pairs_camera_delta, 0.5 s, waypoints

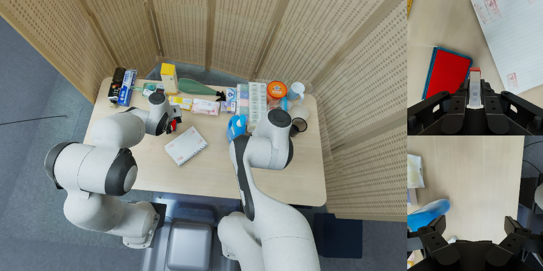R 217 67 897, -1 36 93, -11 93 -36, 85. L -197 -42 1153, -2 34 94, 26 91 -33, 15. Camera 1156, 2 -34 -94

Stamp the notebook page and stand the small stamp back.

L: position x=+86 y=+71 z=-20 rotation rx=+0.2 ry=+0.0 rz=-0.1 grip=-14
